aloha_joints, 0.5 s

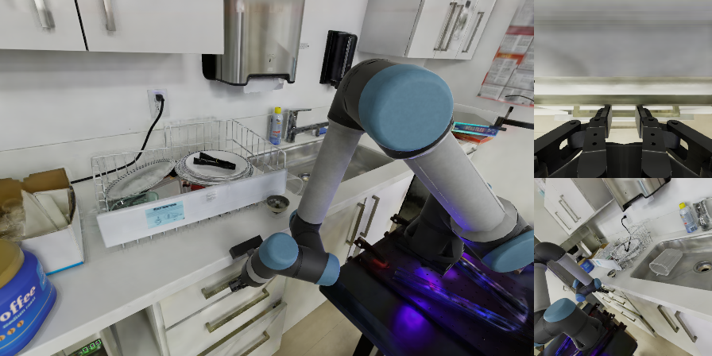R joints -125 -39 120 -188 -113 51, 290 475 -121, 47 0 -88, 0 -100 0, 27. Camera -134 773 538, 67 -56 -49, -61 -79 8
[-2.189, -0.688, 2.094, -3.276, -1.964, 0.893, 0.32]

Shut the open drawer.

[-2.099, -0.973, 2.187, -3.042, -1.990, 0.988, 0.96]
